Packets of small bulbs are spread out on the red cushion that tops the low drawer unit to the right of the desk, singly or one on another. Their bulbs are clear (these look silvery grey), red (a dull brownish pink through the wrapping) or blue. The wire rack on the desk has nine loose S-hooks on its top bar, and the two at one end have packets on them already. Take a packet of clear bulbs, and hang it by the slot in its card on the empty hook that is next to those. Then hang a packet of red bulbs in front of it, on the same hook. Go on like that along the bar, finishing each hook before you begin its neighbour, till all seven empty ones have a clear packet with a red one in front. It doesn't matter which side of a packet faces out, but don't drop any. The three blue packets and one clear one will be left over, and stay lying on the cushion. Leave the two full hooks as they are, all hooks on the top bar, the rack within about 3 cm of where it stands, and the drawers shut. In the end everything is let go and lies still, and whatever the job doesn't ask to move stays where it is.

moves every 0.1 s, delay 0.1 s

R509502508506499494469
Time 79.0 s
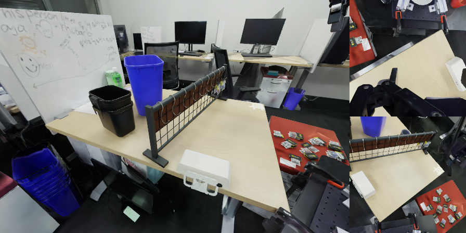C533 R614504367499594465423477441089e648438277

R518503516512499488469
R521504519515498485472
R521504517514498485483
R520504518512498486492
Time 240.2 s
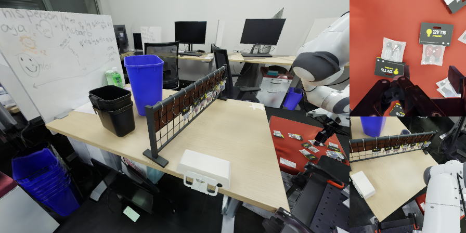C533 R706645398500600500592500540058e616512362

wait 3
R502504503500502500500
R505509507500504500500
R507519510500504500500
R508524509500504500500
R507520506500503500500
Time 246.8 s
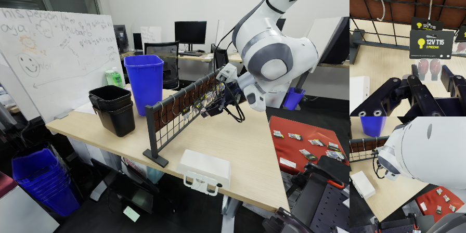C533 R530576375439572533548500588037e606445297

hold
hold
hold
hold
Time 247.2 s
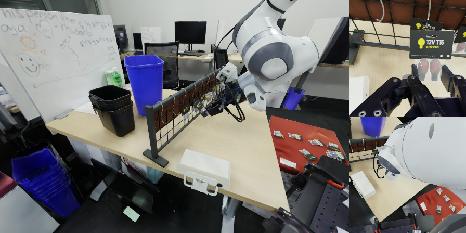C533 R530575375439572534548500588037e606444297

R492498503
R484496507
R484499508
R490505506
R496508503
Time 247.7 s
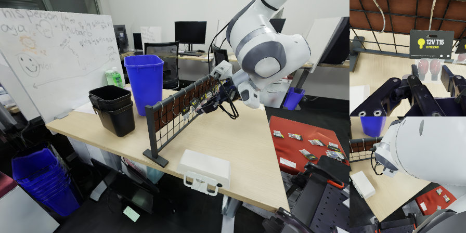C533 R526574377439571534548500588037e604445297

R496506503
R496507503
R496508503
R496508503
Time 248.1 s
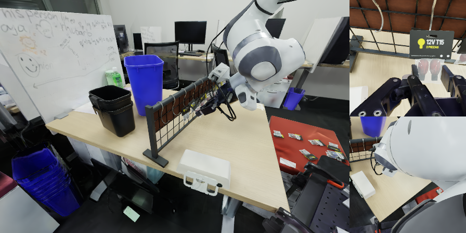C533 R525576378439572534548500588037e601447298

R496508503
R494508504501500503490
R493510505503501505490
R494510506505501508490
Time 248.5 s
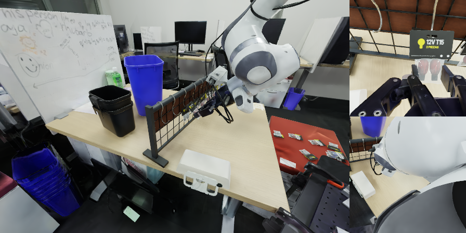C533 R522579379437570534548500588037e598449299

R495509504505500508490
R495507502504499508490
R498505502503500505490
R496505502503500505490
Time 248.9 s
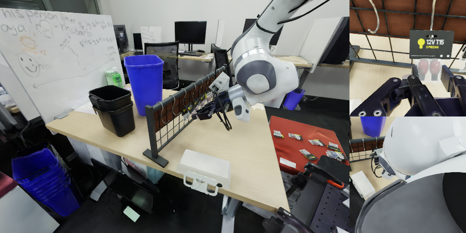C533 R521582381430560539548500587037e595451300

R495505502504500507490
R495506503505500509490
R498506502503500505490
R499503501
